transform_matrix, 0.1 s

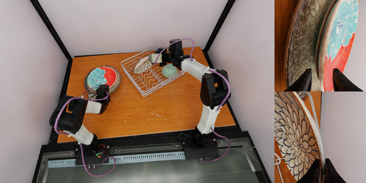R 502 -82 211, 58 68 -44, 59 2 81, 5. L 369 257 50, 82 16 -55, 54 13 83, 25. Camera -161 36 883, 52 -1 -86, -6 -100 -3
right matrix: -0.559 0.592 0.581 0.502 0.729 0.017 0.684 -0.082 0.395 0.806 -0.441 0.211; gripper: 0.005
left matrix: -0.201 0.539 0.818 0.369 0.979 0.126 0.158 0.257 -0.018 0.833 -0.554 0.050; gripper: 0.025

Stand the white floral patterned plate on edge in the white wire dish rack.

right matrix: -0.559 0.593 0.580 0.500 0.732 0.023 0.681 -0.079 0.391 0.805 -0.447 0.215; gripper: 0.000
left matrix: -0.193 0.543 0.817 0.370 0.981 0.118 0.154 0.256 -0.013 0.831 -0.555 0.049; gripper: 0.024
